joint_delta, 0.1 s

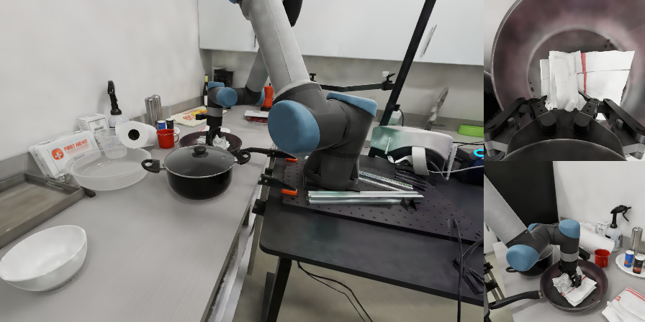R joints -228 -48 108 -144 -85 -49, 487 -305 36, 0 14 -99, 2 -99 -14, 53. Camera 140 558 444, 20 -87 -46, -97 -25 6

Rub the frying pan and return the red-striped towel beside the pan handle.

R513490520491501511460
